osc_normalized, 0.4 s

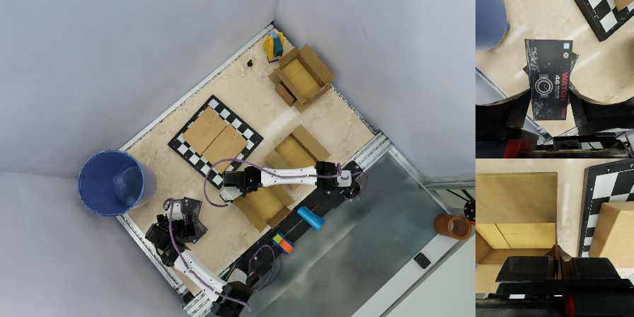R 277 20 93, -1 17 -99, 100 1 -1, 2. L 328 349 121, 40 -29 -87, -57 -82 1, 80. Camera 276 84 1353, 8 -7 -99, -66 -75 0

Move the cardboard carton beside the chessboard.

[0.004, 0.041, -0.215, -0.007, 0.005, 0.027, 1.00, 0.000, 0.000, 0.000, 0.000, 0.000, 0.000, -0.62]
